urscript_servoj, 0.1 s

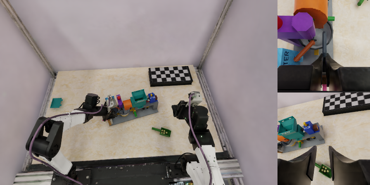R joints -3 37 32 -11 -13 14, 282 -271 226, 93 19 -30, 10 -95 -30, 32. L joints -20 98 50 3 45 36, 330 73 79, 20 -84 -51, -97 -24 2, 8. Camera -131 -43 983, 56 -3 -83, -6 -100 0
servoj([-0.0476, 0.6483, 0.5531, -0.2002, -0.2339, 0.2357]) # right
rq_move(164) # right
servoj([-0.3480, 1.7129, 0.8661, 0.0490, 0.7921, 0.6336]) # left
rq_move(233) # left

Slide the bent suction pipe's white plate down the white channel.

servoj([-0.3539, 1.7291, 0.8570, 0.0753, 0.7817, 0.6405]) # left
rq_move(255) # left
